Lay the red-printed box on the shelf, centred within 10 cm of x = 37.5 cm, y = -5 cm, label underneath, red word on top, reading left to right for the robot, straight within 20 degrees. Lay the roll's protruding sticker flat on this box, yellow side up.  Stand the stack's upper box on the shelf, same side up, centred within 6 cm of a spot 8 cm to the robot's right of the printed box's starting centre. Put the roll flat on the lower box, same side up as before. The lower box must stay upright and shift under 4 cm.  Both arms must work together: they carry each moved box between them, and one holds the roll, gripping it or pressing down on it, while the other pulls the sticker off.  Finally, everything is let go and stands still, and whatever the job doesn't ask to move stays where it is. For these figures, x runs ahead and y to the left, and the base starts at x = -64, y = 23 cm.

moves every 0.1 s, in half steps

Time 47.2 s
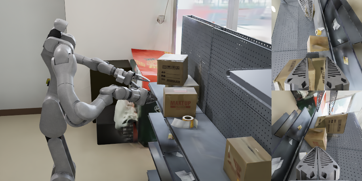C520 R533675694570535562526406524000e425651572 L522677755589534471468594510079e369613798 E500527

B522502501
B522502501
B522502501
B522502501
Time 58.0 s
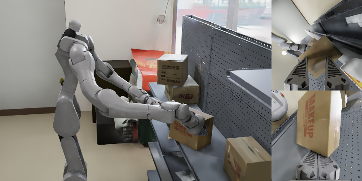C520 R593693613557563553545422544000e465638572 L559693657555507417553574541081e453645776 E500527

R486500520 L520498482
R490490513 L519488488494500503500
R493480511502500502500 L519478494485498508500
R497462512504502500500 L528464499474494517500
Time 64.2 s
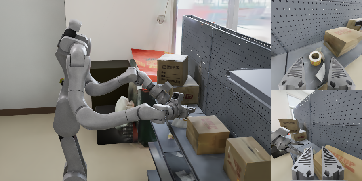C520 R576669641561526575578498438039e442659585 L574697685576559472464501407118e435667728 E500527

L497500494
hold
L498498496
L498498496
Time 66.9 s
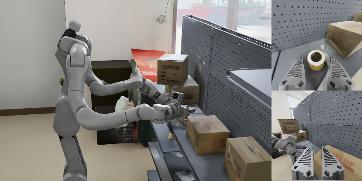C520 R576669641561526575578498437039e442659585 L584711684576558471464501407114e441665732 E500527

L500500500500500500488
L498500498498500500488
L500500500498500500488
L500500500500500500488
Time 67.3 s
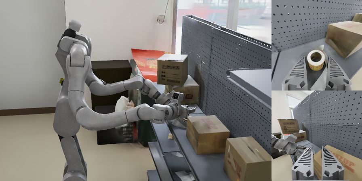C520 R576669641561526575578498437039e442659585 L584711683576558471464500407095e441665732 E500527

L500500502500500500488
L500500500500500500488
L500500500500500500488
L500498500500500500488
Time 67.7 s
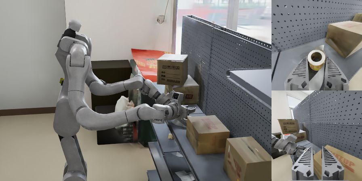C520 R576669641561526575578498437039e442659585 L584711683576558471464500407078e441665732 E500527

L500498500500500500488
L500500500500500500488
L500500500500500500494
L500500500500500500494
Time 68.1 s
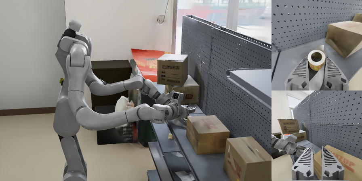C520 R576669641561526575578498437039e442659585 L584711683576558471464500407077e441665732 E500527

L500500500500500500494
L500500500500500500504
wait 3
L500478498
L502454496
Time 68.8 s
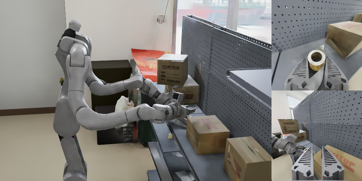C520 R576669641561526575578498437039e442659585 L584709684576559471464500407077e441665732 E500527

L508418487497508492500
L510396481494516485500
L509390477494524485500e528488556
L505390472495528487500e541480561
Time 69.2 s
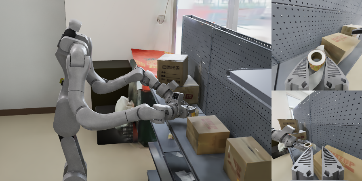C520 R576669641561526575578498437039e442659585 L585689678575551459452499412077e446663739 E500527

L501402470502536496500
L495414457508544503500
L500434464509540505500
L501450474511534507500
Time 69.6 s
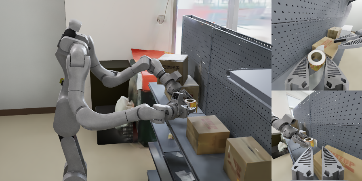C520 R576669641561526575578498437039e442659585 L582676669559555441429500429077e461653750 E500527

L502468482509524505500
L505474491506516503500
L503488494502508502500
L502492498
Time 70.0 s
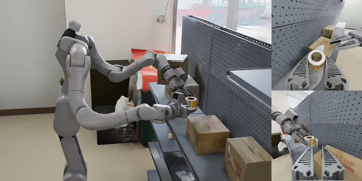C520 R576669641561526575578498437039e442659585 L583672667552558438423500436077e469645754 E500527

hold
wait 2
R518506520500496500500
R535514542500492500500
R543510545498494498500
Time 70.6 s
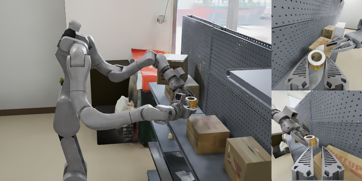C520 R580672647559526577580499439039e446659587 L582672667552558437423500437077e470644754 E500527

R544502541
R536504534
R529504529
R520502518
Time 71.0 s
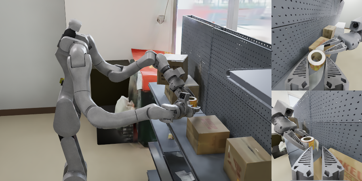C520 R586673653558526577580499440039e452659591 L582672666551558437423500437077e470644754 E500527

R515502514
R509502507
R504500504
hold
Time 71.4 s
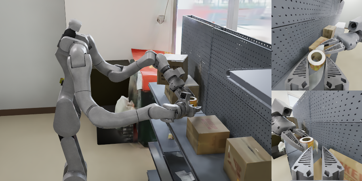C520 R587673654559526577580498440039e453659592 L582672667552559437423500437077e470644754 E500527

hold
R502500502500498500461
R502500502500498500461
R500500500500500500482
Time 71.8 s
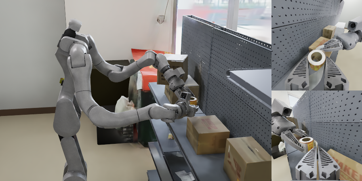C520 R587673654558526577580498440002e454659592 L582672666551558437423500437077e470644754 E500527

hold
hold
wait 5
R493500489
R486500478
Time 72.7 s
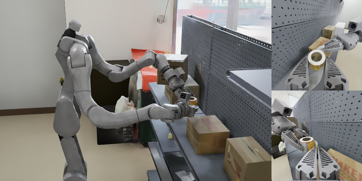C520 R586673653558526577580499440002e453659591 L582672666551558437422500437077e470644754 E500527

R480500465
R475498459
R478498465
R485500476
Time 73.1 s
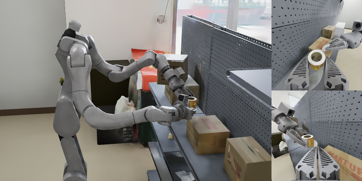C520 R582674646558526577580499440002e449659588 L582672666551558437422500437077e470644754 E500527

R493498489
R498496496
R500494498
R500494498
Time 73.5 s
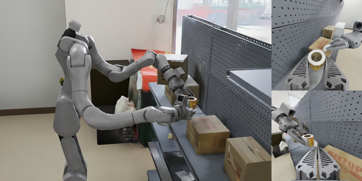C520 R582674646558526577580499440002e448659588 L582672666551558437422500437077e470645754 E500527

hold
hold
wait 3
R507500491481498490499 L500514502500490500500
R514500482464496480499 L498526504500478500500
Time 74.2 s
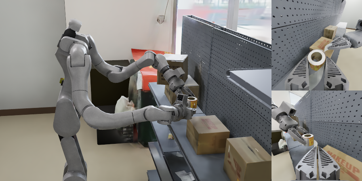C520 R582674644559530575580490441002e449658586 L583673667555558440426502433077e468646752 E500527

R519500478456496477499 L490538499498474502500
R521498476456498477499 L489540495498476502500
R523496476457498475499 L489540495498476502500
R521498476457496475499 L488538497498476502500
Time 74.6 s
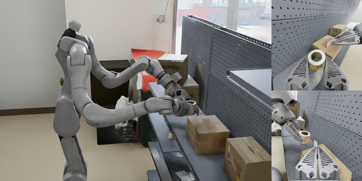C520 R586673639563541566577461450002e449653580 L583679668565558451439502421077e460655743 E500527

R519498476454496477499 L488538497498476502500
R521496476454496477499 L490538497498474502500
R521496476457496475499 L489538495498474504500
R521496474457496475499 L487536492498476504500
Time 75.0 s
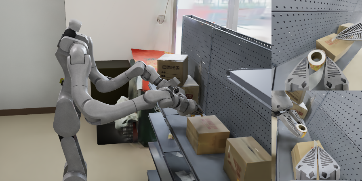C520 R590673634569549553570435469002e449649574 L582686669573558464455501411077e452660731 E500527

R519498476456496477499 L489536493498476502500
R519496476456498477499 L489538491498476502500
R523494474457498475499 L489540491498476502500
R523494474457498475499 L489540493498476502500
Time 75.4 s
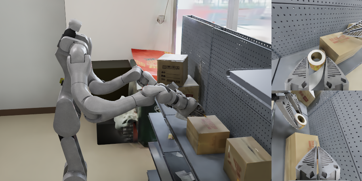C520 R594673629576551540558419493002e449644570 L582692670578558477471501404077e443662718 E500527

R523494472456498477499 L489544493498474502500
R523492472456498477499 L489546495498472502500
R518500480470498482499 L489556493498482502500e479504490
R511510489483500488499 L493562493500492502500
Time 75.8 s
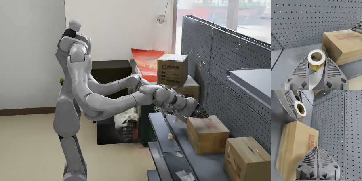C520 R597674626582550529547413515002e449642567 L581701669581558489486500401076e437662711 E500527

R507516493493500493499 L496558502
R505516494 L496550498
R502516498 L496536498e504510533
R500512500 L496526500e510510539
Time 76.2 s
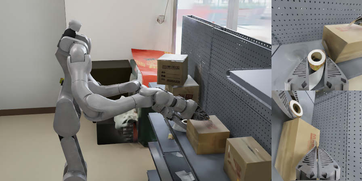C520 R597677625583549528546413517002e448642567 L580710668580559489487499401076e437664714 E500527

R502506500 L503510510
R502504498 L504502504
hold
hold
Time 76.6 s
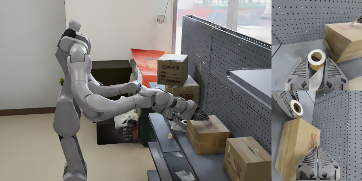C520 R597677625583549528546413517002e448642568 L580711670580559490487501401076e438664717 E500527

hold
hold
hold
hold
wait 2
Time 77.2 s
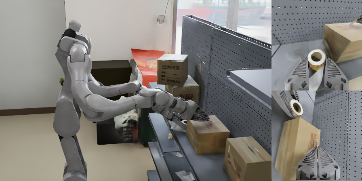C520 R597677625583548528545412517002e448642568 L580711669580559490487501401076e438664717 E500527

R500500500500500500539 L500500500500500500522
R500500500500500500539 L500500500500500500522
R500498500500500500527 L500500500500500500514
R500498500500500500505
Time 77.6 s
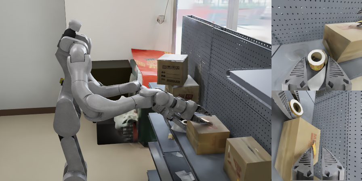C520 R597677625583548528545412517039e448642568 L580711669580559490487500401097e438664717 E500527

hold
hold
hold
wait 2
R479500494 L494484501498500496500
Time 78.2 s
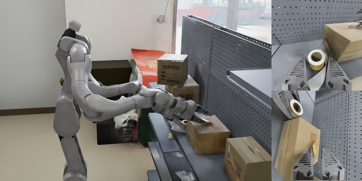C520 R597677625583548528545412517039e447642567 L580710669581558490487500401097e437664717 E500527

R459500487 L488468503499500490500
R443506485 L481458504499498488500
R439506487 L479456508499498488500e476514533
R436484493 L481434508498500484500e475516543
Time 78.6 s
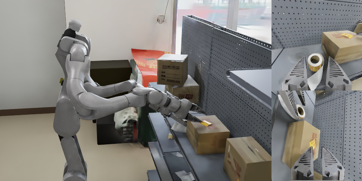C520 R589672622584547528544412517039e440638562 L577700668586550489487500401097e432666720 E500527

R436464501 L484418516501500478500
R442478536502496502500 L468422553512504483500
R450498567502492500500 L451434595529508489500
R461490576502492498500e493520511 L445440614537510494500
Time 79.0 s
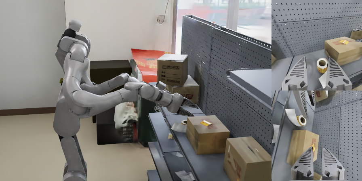C520 R578667630583547531543412518039e435636560 L571683680590542490484512402097e427668732 E500527

R467480575505492494500e496522514 L447440613537512494500
R471472575505492493500 L449438615537512494500e500488623
R471474575505492494500 L451434615537512492500
R471470573505494494500 L452432617537512492500
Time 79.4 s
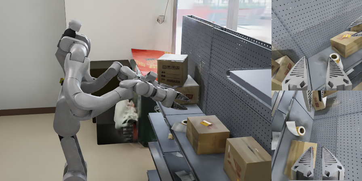C520 R572664646582543537539410518039e435639562 L561671701591540492476536410097e426665755 E500527

R471472573505494493500 L452434617539510492500
R471470573505492493500 L452434619539510492500
R473468573505492493500 L454434620537512492500
R473470573503492492500 L451442613537512494500
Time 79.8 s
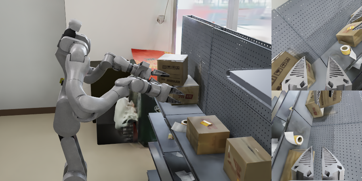C520 R565660661582539543534408518039e437643565 L552656726593535495474559423097e420652781 E500527

R473468573503492492500 L448448603539514496500e410400602
R473466573505494493500 L446452601538514498500
R473466575505494493500 L444456598536514498500
R473464575507492493500 L443468594536514500500
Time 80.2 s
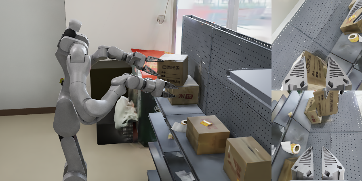C520 R559656676581534548529406518039e440648571 L544640749595530497474578444097e398633795 E500527

R475464574507492493500 L443480594536514502500
R473468573505492494500 L458494606536514502500
R471468575505492494500 L474500618534514500500
R471466575505492493500 L500512627534512498500
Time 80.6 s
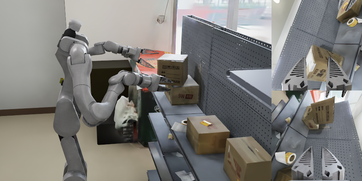C520 R553651692579530554524405518039e443655579 L539634771596528495472591469097e375621792 E500527

R471468577507492493500 L519518631534510498500
R473470577507492495500 L533520631537510496500
R471474575505492494500 L539516629537512494500
R474476567503494494500 L537510613531512495500
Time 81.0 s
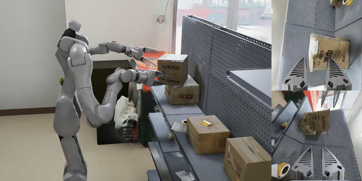C520 R547646706577525559519403516039e445660589 L545638797596526495473596493097e376617795 E500527

R477480560502494496500 L533504600529510495500
R485484545502494498500 L524500569521506496500
R491490529 L517502546514504498500
R496496514 L508502521508502499500
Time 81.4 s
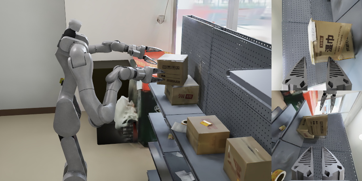C520 R544643714575523562517403516039e447663595 L549639810597525494476597506097e382613799 E500527

R497500506 L503500506
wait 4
B501506500
B501511500
B501516500
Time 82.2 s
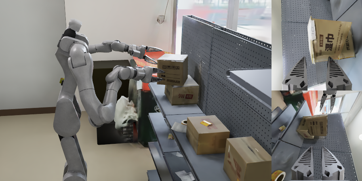C520 R544643715575523562517403516039e447663596 L549638811597525494476597507097e383613800 E500527

B501519500
B501521500
B501521500
B501521500
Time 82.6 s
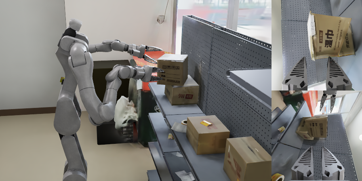C520 R543643720575523562517403516039e446663601 L549638816597525494476597507097e382613804 E500527

B501521500
B501521500
B500522500
B500522500
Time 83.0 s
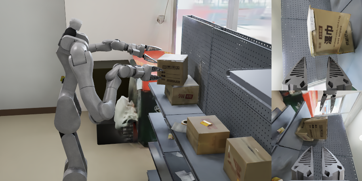C520 R543643725575523562517403516039e446663606 L549638821597525494476597507097e382613809 E500527

B500522500
B500522500
B500522500
B500522500
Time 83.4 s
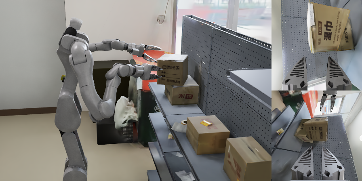C520 R542643730575523562517403516039e445663611 L548638826597525494476597507097e382613814 E500527

B499522500
B499522500
B499521500
B499521500
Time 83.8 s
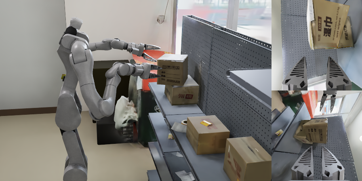C520 R542643734575523562517403516039e445663616 L548638831597525494476597507097e381613819 E500527

B499521500
B499522500
B499522500
B498522500
